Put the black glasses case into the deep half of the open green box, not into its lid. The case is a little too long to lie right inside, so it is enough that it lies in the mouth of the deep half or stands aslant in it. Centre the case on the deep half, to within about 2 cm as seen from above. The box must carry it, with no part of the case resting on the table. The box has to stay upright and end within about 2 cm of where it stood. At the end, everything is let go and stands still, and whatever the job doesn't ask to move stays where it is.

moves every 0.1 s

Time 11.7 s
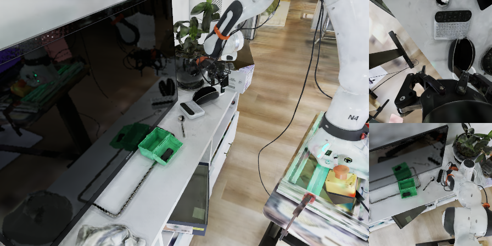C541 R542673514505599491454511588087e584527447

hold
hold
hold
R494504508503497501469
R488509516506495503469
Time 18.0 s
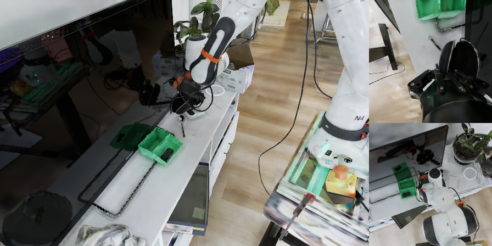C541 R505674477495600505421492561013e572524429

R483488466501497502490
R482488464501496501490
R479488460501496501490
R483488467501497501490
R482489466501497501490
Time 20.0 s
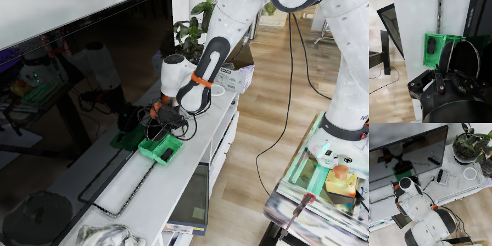C541 R480675438490599506410488543013e562527412

R487498492
R488498491
R489498491
R491497494
R493496496
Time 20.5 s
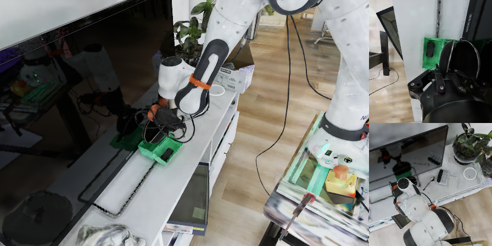C541 R478676435489599506410488542013e561528411

R494496498
R495496499
R495496499
R496496499
R497496498
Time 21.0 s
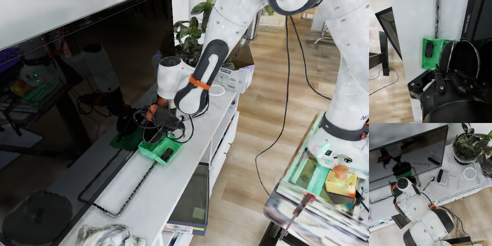C541 R477676435489599507410487543013e561528411

R499497499
hold
hold
hold
hold
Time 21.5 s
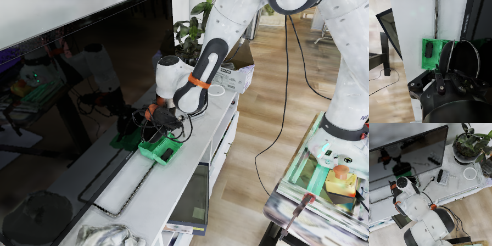C541 R476675435490599506411488543013e561528412

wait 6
R496504500501499501490
R490510500501500502490
R486515501
R483519501501500503490
R483519501501500504490
R484519501501501504490
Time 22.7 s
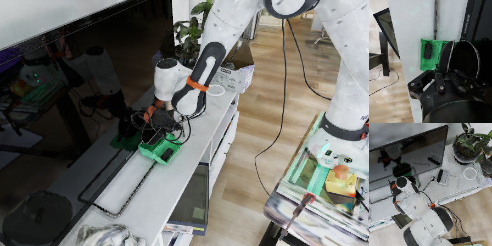C541 R475678435490599506411488543013e560531412

R485517501501501504490
R486516501501500503490
R487515500501500503490
R488515500501500503490
R489515500501500503490
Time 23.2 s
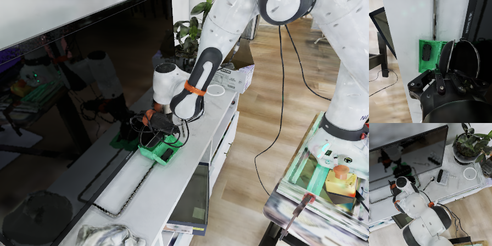C541 R473682435490599506411488543013e558534413

R490513500501500503490
R490510500501500504490
R491508500501500504490
R491506500501500504490
R492505500501500503490
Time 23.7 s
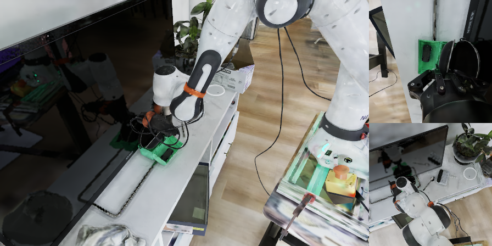C541 R473684435489599506411488543013e557536413

R492505500501500503490
R493505500
R495504501
R497503502
R499501502
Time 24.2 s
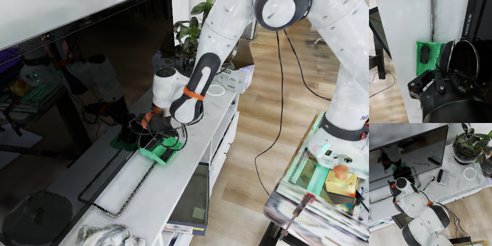C541 R471685435487599507411485543013e556537413

R500500502
R500500502
R501500502
hold
hold
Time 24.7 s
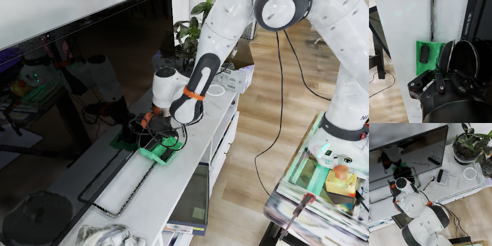C541 R470685435487599507411485543013e556537412

R501502501
R501503500
R501503499499501500523
R501502499499501500523
R501502499499500500523
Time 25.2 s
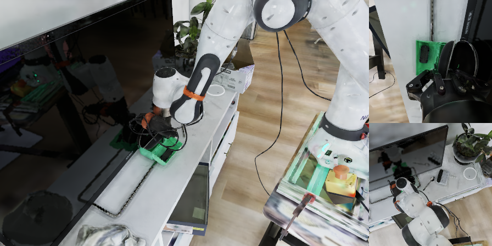C541 R471685435487599507411485543027e556538412

R500501499499500500514
hold
hold
hold
hold
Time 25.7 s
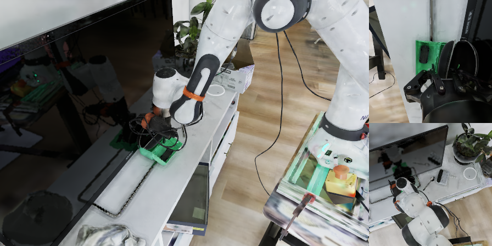C541 R470686435487599507411485544036e555538412

hold
hold
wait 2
R503487498
R504475497
R507461497
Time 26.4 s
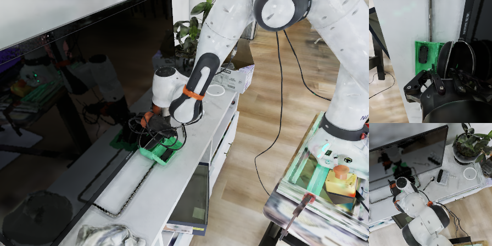C541 R469683435486599507412484544036e556536413

R511451495
R522443492500499498520
R531438489500499497520
R540432485500499497540
R547427481500500496538
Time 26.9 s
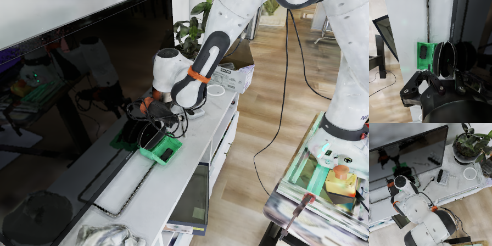C541 R471665434483598507412482544063e565524411

R542445484500500496529
R535464489500500496520
R527483494501500496511
R520495497501500496500
R516500499501500497500
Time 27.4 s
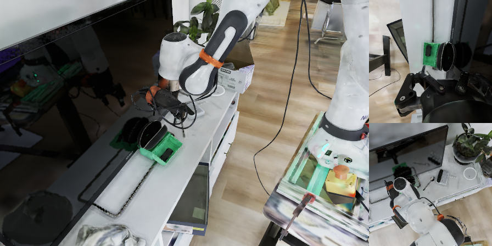C541 R478654430484599506411483543087e574514409

R513499499501500497500
R510497500
R506495501
R503495501
R501497501
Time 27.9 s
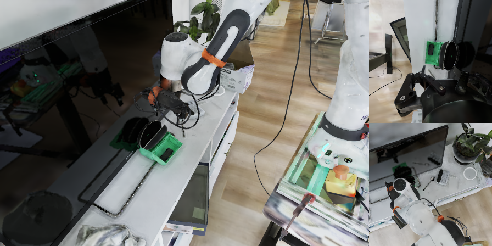C541 R481653430487599507411485542087e575513408

hold
hold
R500502500
R499502500
R499502500
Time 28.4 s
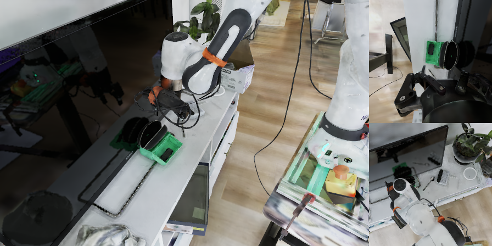C541 R481653430487599507411485543087e575512408

R498501500
R498501500
R498501500
R498501500
R498501500
R498501500
R498501500
R498501500
R498501501
R498501501
R498501501
R498501501
R498501501
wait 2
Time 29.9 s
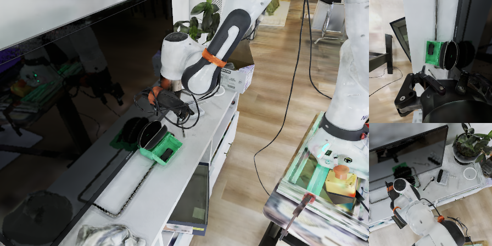C541 R481653430487599507411485543087e575513408

done
